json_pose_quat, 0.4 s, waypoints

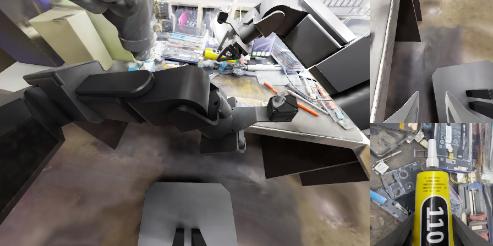R 662 -97 66, 25 55 -79, 97 -14 21, 41. L 319 -91 71, -9 -66 -74, -99 15 -1, 29. Base. Camera 219 25 324, 51 0 -86, 2 -100 0
{"right": {"position": [0.662, -0.097, 0.066], "rotation": [0.123, -0.694, -0.644, -0.296], "gripper": 0.041}, "left": {"position": [0.319, -0.091, 0.071], "rotation": [0.270, 0.606, -0.709, 0.238], "gripper": 0.029}, "base": [0.000, 0.000, 0.000]}

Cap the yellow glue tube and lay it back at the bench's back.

{"right": {"position": [0.691, -0.107, 0.060], "rotation": [0.123, -0.698, -0.641, -0.294], "gripper": 0.000}, "left": {"rotation": [0.268, 0.604, -0.712, 0.237], "gripper": 0.030}}
